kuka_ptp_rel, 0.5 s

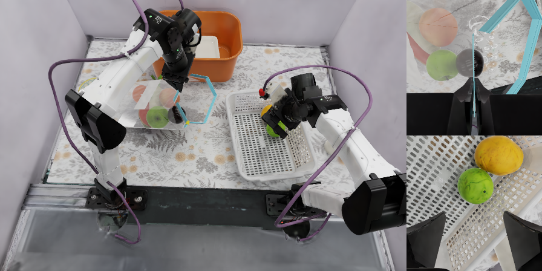R joints 13 67 53 -48 -6 -39, 257 -251 134, 45 20 -87, 75 -62 24, 78. L joints -35 108 122 -87 -4 -17, 299 96 247, 29 -13 -95, -30 -95 4, 1. Camera -180 20 853, 46 0 -89, 4 -100 2

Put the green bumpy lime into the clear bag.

R: PTP_REL {A1 -0.14, A2 0.13, A3 0.07, A4 0.01, A5 -0.08, A6 -0.23}
R: GRIP(79.6)
L: GRIP(0.2)
